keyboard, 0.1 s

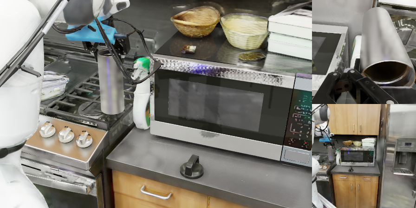R -141 464 1140, 11 95 30, -96 2 30, 75. Camera 780, 0 47 88, 100 0 0

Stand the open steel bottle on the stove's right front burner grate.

> a10 w11 q1 x41
